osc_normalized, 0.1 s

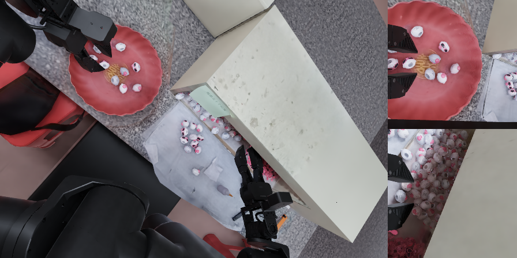R 331 -101 96, 68 44 -58, 53 -85 -2, 35. L 234 409 73, 11 -48 -87, -97 -23 0, 34. Camera 132 344 767, 18 -34 -92, 62 -69 38

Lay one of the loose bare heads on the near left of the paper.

[-0.038, 0.110, 0.005, 0.000, 0.000, 0.000, 0.37, 0.000, 0.000, 0.000, 0.000, 0.000, 0.000, 0.36]
